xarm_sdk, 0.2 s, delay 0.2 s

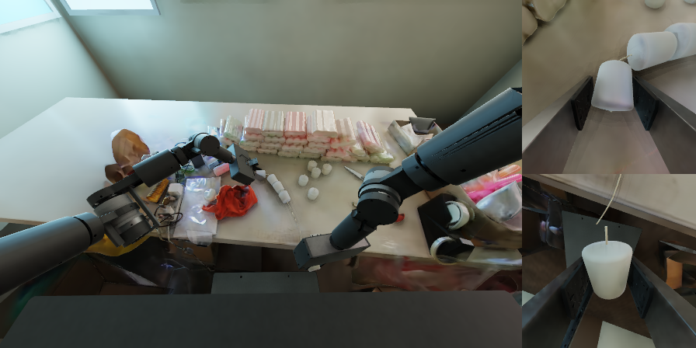R 245 -141 55, -10 16 -98, 19 -96 -18, 36. L 605 15 21, 14 -63 -77, -97 -23 1, 39. Base. Head 0 52. Camera 150 1 613, 61 1 -79, -1 -100 -2
right.set_servo_cartesian([245.1, -140.5, 54.8, -169.8, 3.7, 12.0])
right.set_gripper_position(358)
left.set_servo_cartesian([605.2, 15.1, 20.8, 179.5, -39.9, -76.7])
left.set_gripper_position(385)
base.move(0.0, 0.0, 0.0)
head.move(0.0, 51.9)

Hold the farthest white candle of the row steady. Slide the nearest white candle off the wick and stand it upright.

right.set_servo_cartesian([246.5, -140.0, 59.1, -169.7, 3.6, 12.1])
right.set_gripper_position(314)
left.set_servo_cartesian([606.8, 18.4, 20.4, 179.5, -39.8, -76.4])
left.set_gripper_position(346)
